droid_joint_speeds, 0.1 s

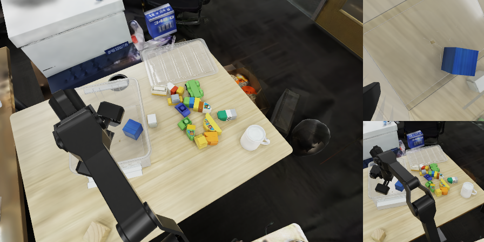R joints 17 114 111 -65 6 -38, 449 116 190, 37 1 -93, 75 -60 29, 86. Camera 152 5 749, 44 -17 -88, -37 -93 0

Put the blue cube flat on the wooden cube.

[-0.13, 0.99, 1.04, -0.33, 0.47, -0.77, 0.00]
